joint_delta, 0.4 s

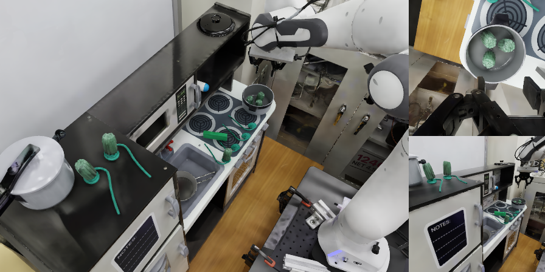R joints -24 5 -11 -116 0 124 39, 476 -335 189, 2 -4 -100, 96 27 1, 50. Camera 215 506 964, 31 -50 -81, -85 -53 0

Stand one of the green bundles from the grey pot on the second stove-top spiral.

R495562491491523557572499
